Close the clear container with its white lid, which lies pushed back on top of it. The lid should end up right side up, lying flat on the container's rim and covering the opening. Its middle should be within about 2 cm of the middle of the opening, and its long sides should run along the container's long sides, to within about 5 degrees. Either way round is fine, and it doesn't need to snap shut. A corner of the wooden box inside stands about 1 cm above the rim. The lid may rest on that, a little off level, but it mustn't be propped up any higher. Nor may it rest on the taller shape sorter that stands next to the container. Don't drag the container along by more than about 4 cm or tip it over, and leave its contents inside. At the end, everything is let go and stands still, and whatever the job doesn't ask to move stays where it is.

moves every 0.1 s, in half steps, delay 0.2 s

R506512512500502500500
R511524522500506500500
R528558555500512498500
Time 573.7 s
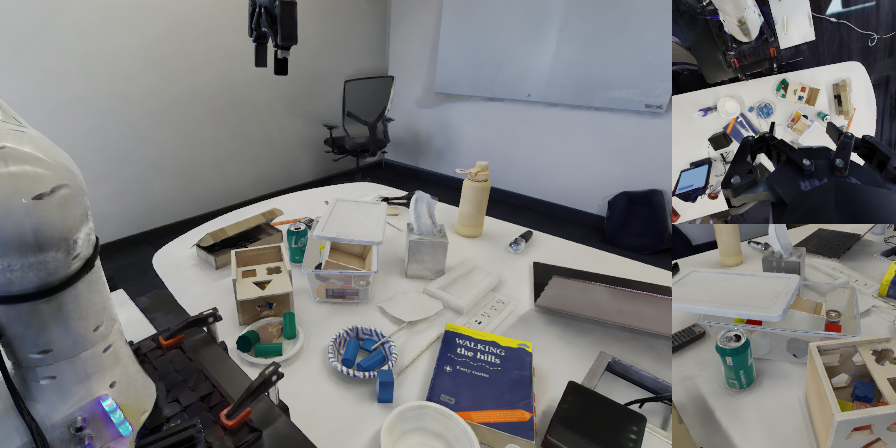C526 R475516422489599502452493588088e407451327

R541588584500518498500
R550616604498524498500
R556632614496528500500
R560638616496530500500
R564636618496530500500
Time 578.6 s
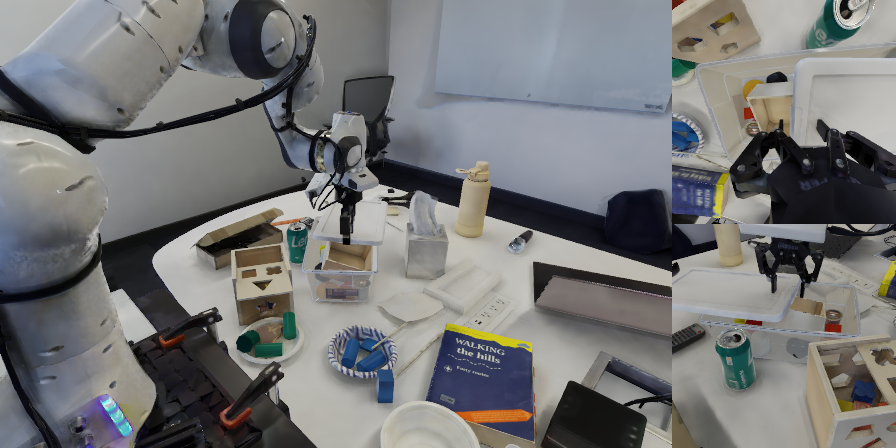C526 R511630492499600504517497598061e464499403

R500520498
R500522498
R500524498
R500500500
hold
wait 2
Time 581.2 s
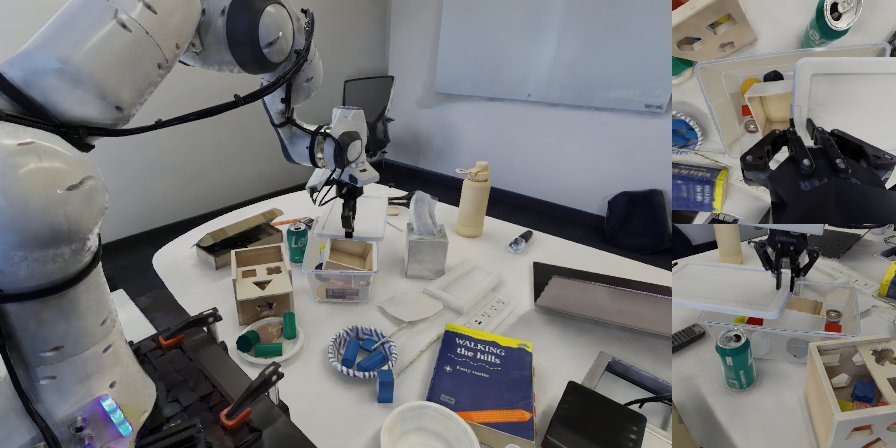C526 R512626492500600505518495598026e463496402

R471466355504486502490
R467468347504486502490
R463464347504486502490
R463470369506486500490
R462478391506486500490
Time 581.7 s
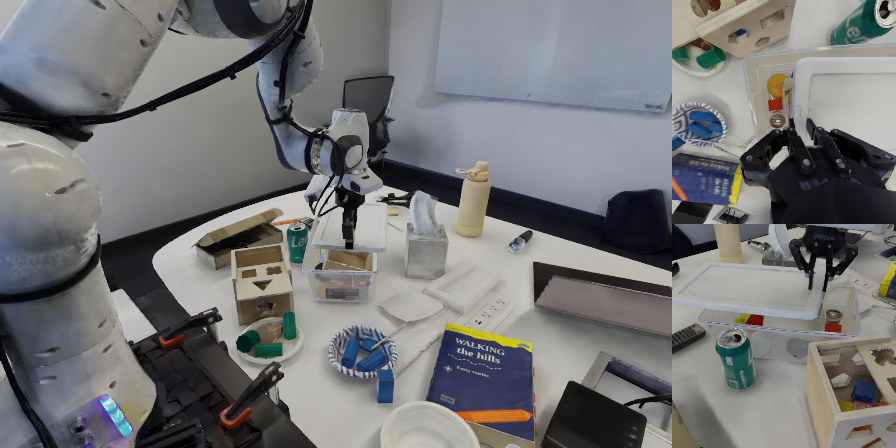C526 R511626473500600504514496599026e464485394

R465480421506488500490
R470480445506490500490
R477474471506492500490
R485470485506494500490
R488470494506494500490
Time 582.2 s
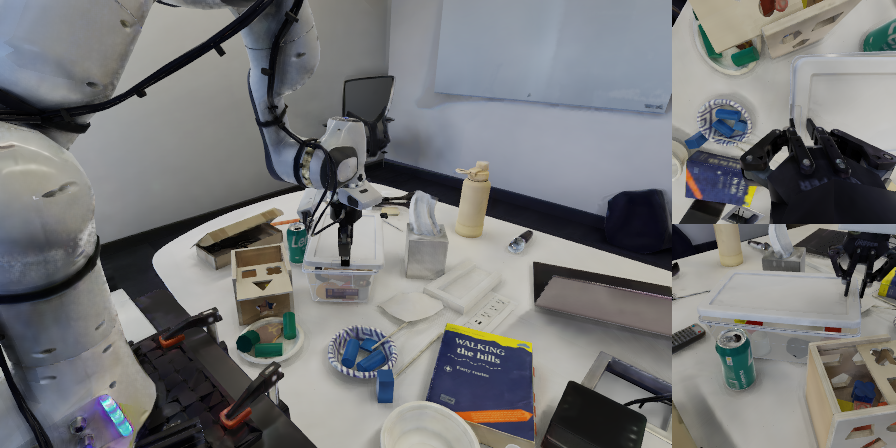C526 R508627456499600504510497599026e463478388

R490470496506494500490
R490472496506496500490
R490472496506496500490
R492476496506496500490
R494482496
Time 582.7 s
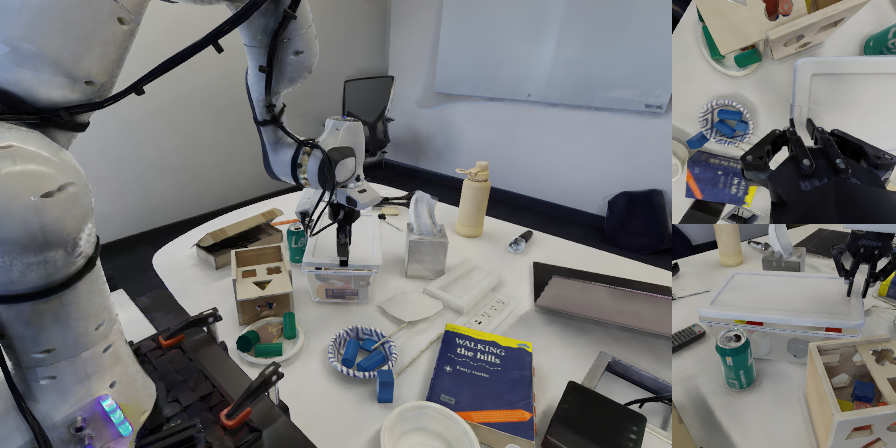C526 R507626455499600504509496600026e463477387

R496490498
hold
R498504502
R500506504
R502506504
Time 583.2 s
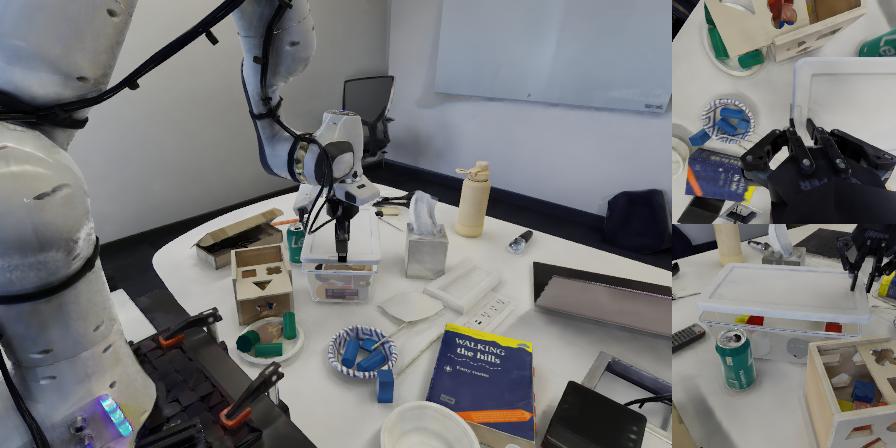C526 R506622454499600506507494600026e462474384

R502504504
R502504504
R502504504
R502504504
R502504504
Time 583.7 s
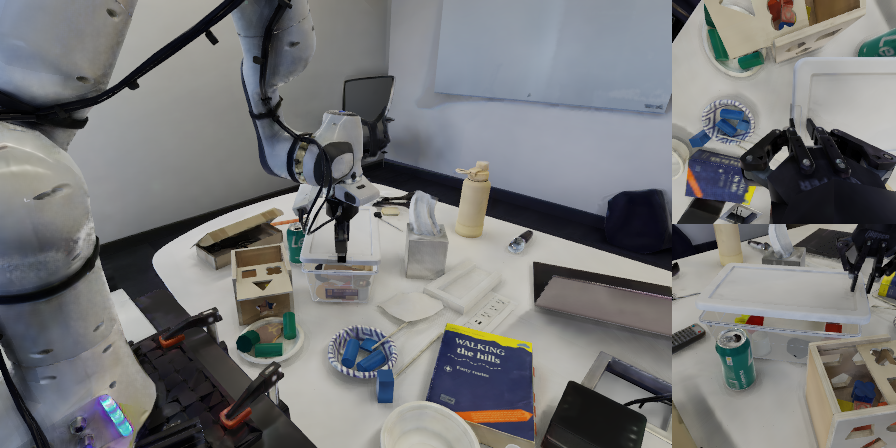C526 R506623454499600507507493600026e462474384

R502504504
R502504504
R502504504
R502504504
R502504504
R502502504
R502502504
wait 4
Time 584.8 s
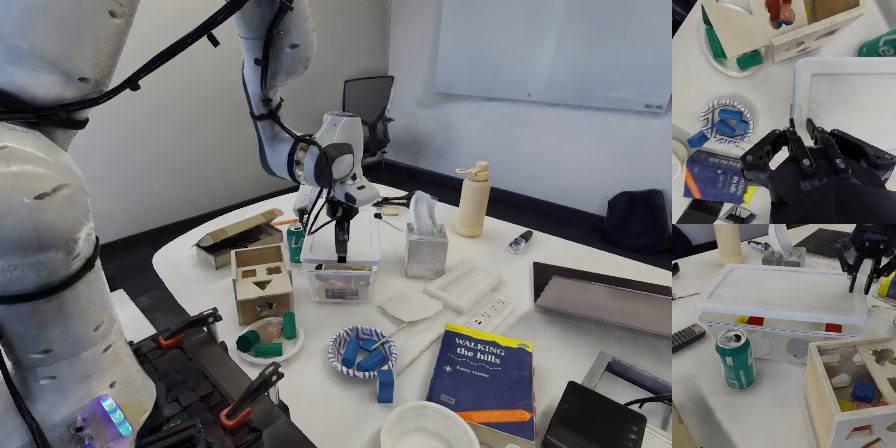C526 R506623455499600507507493600026e462474384

hold
R502504496
R502510496
R502514494
R504518494500500502490
R504520494
R506518496
R508518496
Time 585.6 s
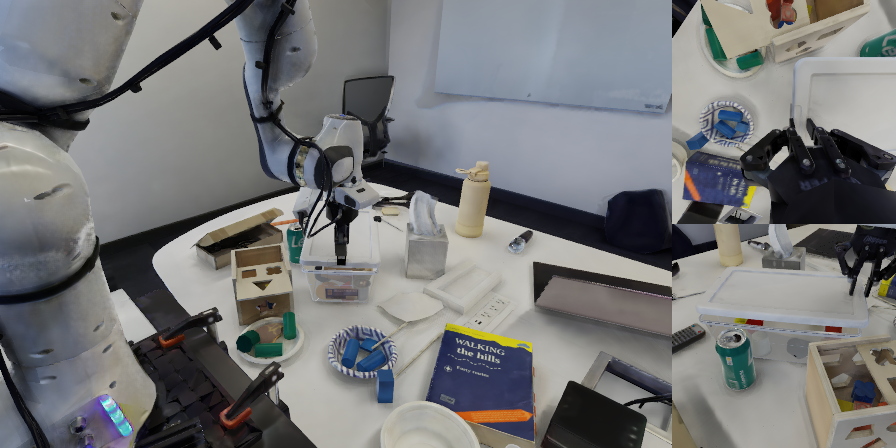C526 R506625454498600506507494600026e463475385

R508518498
R508516498
R506518498
R506518498
R506518498
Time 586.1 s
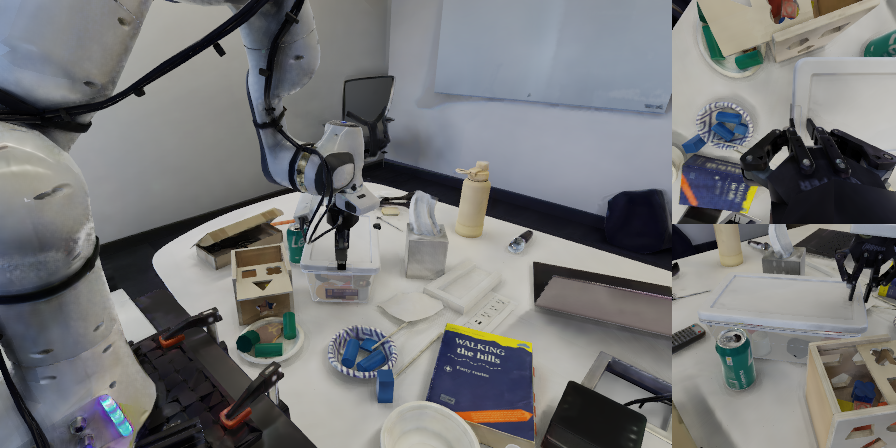C526 R506628454497600506507494600027e464477386

R504516496
R504516494
R502516492
R500500500
hold
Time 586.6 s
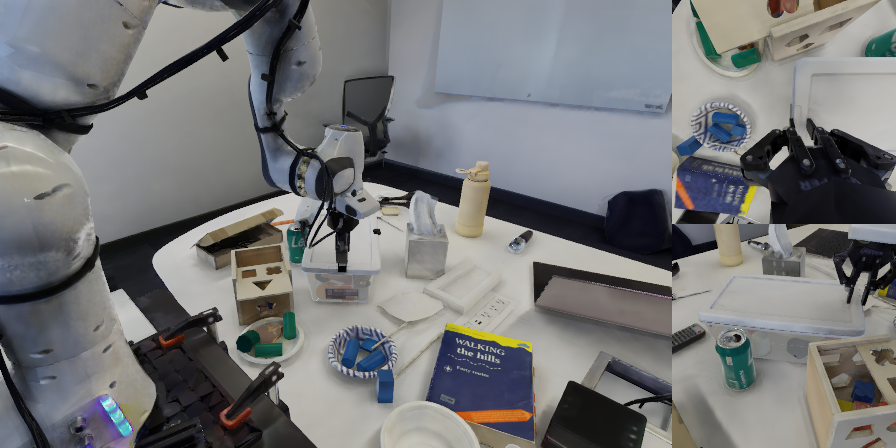C526 R506630455498600507507493599026e465479387

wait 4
R498500498500500500516
R498498498500500500516
R498496498500500500522
R498494498500500500515
R498482498500500500505
R498468496
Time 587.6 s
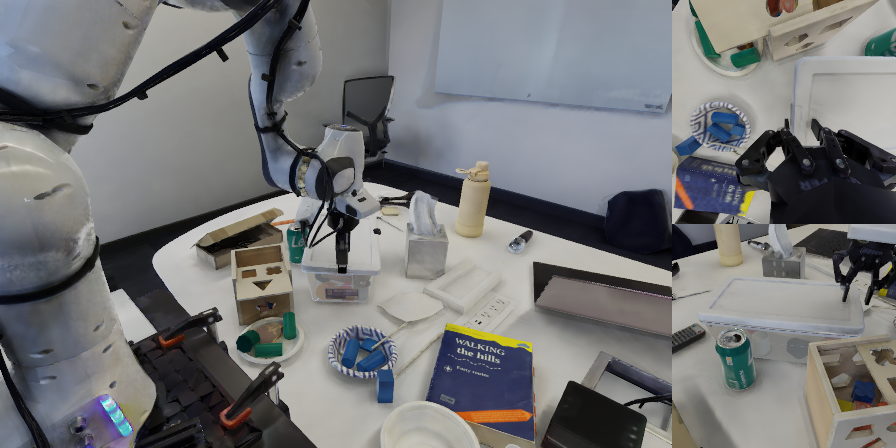C526 R506630455498600507507493599046e465478387

R496428490500500500523
R495392482498500500523
R491366470498500502537
R485354457498500502527
R480380451500500502518
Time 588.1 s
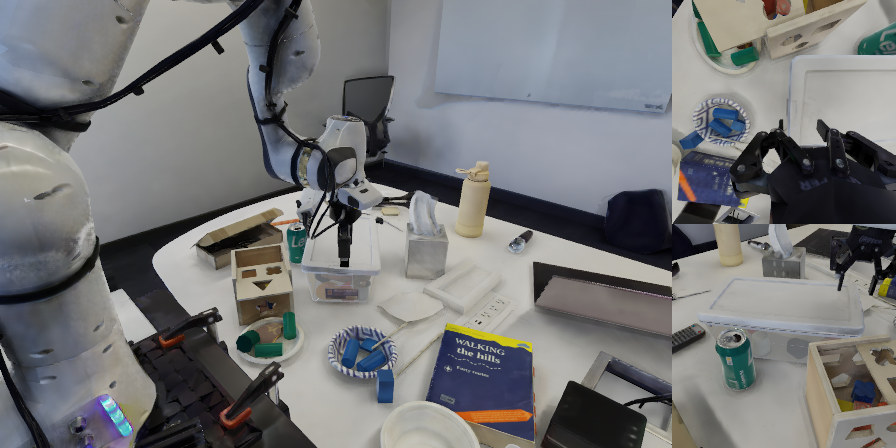C526 R508625456499600508507492599061e464476386

R478410449500500502509
R478448455
R479474463
R481488471
R483492475
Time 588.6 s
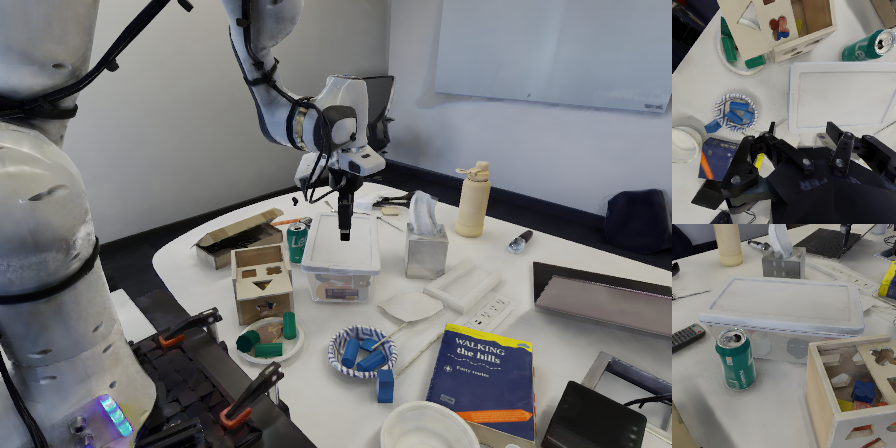C526 R508606453499600508508492599088e456465376

R489492482
R494490488
R498492494
R500494498
hold
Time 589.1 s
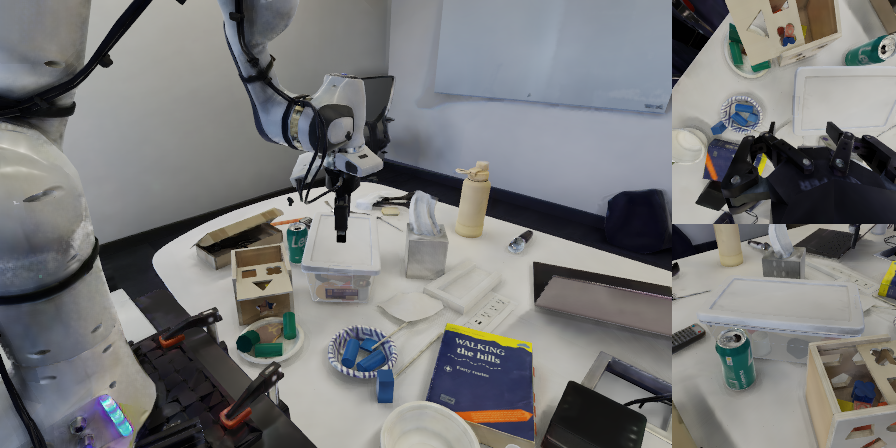C526 R506605450498600507507493599088e455463374

hold
R502504504
R502504502
R502504502
R502504502
R502504502
R502504502
R502504502
R502504502
R502504502
R502504504
R502504504
R502502504
R502502504
R502500504
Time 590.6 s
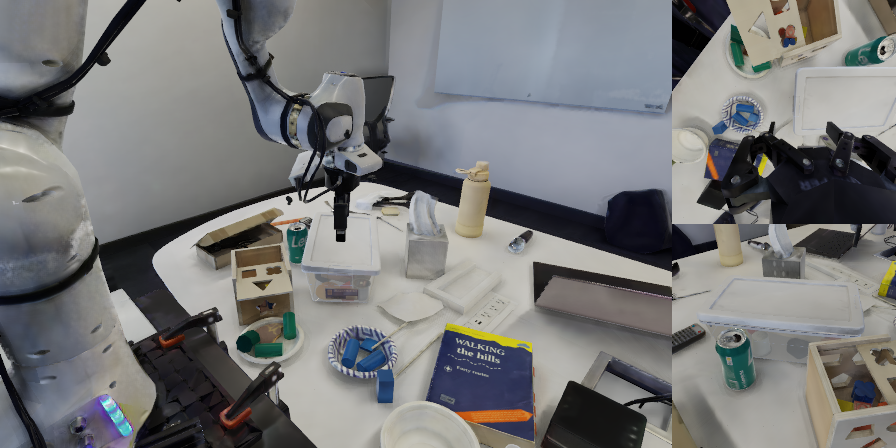C526 R506604449498600508507493599088e454462373

R504500504
R504500504
hold
hold
hold
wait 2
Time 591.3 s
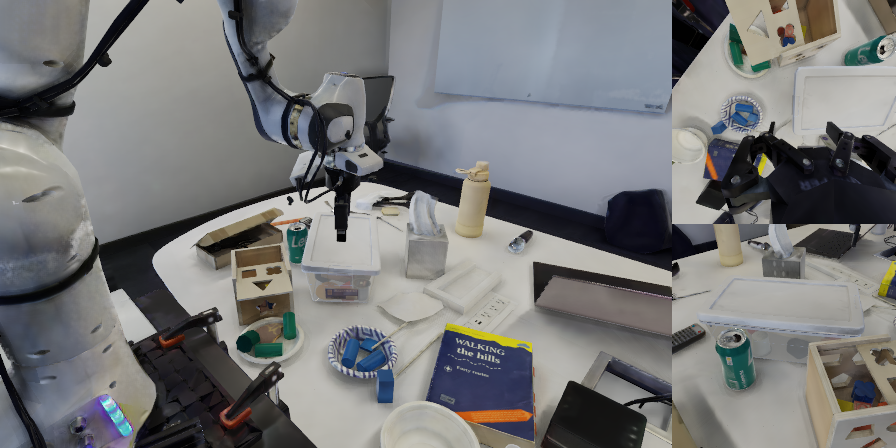C526 R506604450498600508507492599088e455463374

hold
hold
hold
hold
hold
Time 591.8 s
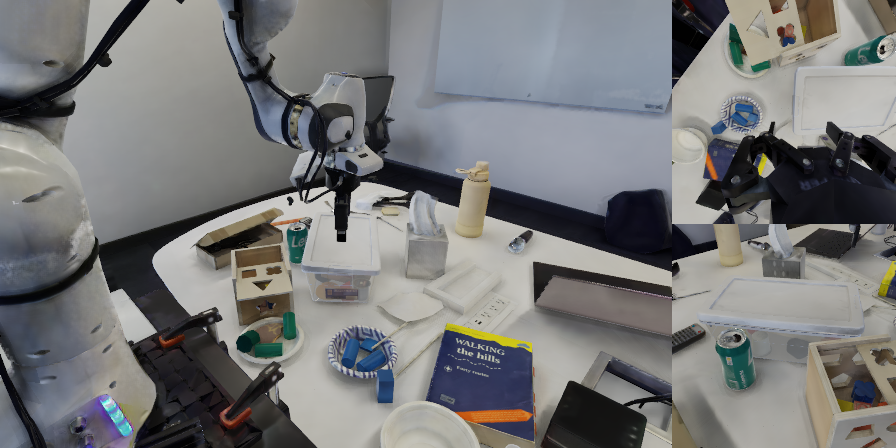C526 R506604450498600508507493599088e455463374

hold
hold
hold
hold
hold
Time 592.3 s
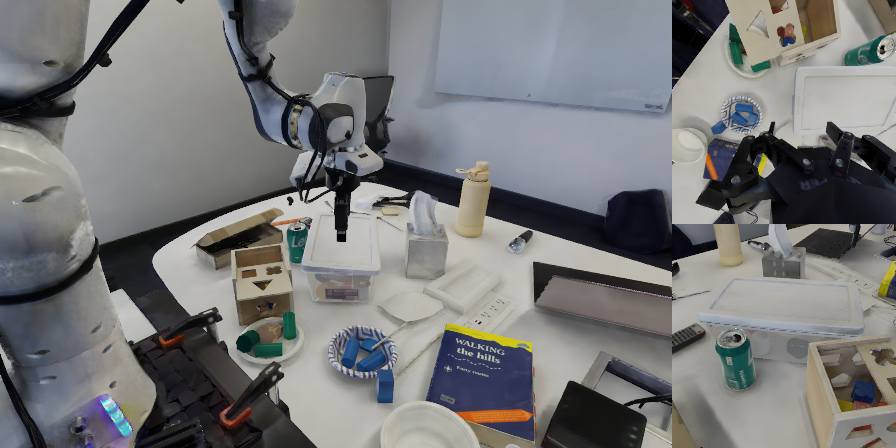C526 R506604450498600508507493599088e455463374

done
